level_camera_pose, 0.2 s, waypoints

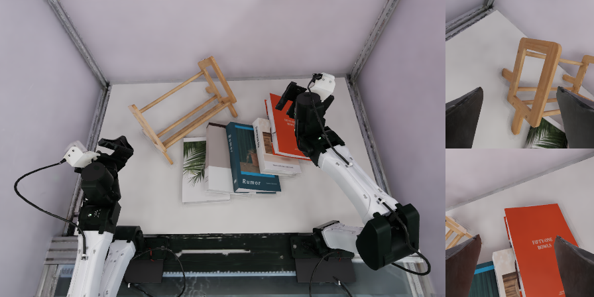R 212 681 541, 17 25 95, 94 25 -23, 81. L -368 708 395, -37 14 92, 75 -53 38, 81. Camera 965, -4 88 48, 100 4 0
R553670385517525595594525477081 L408677349463514592575447538081

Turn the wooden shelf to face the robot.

L412680351460521589576453545055
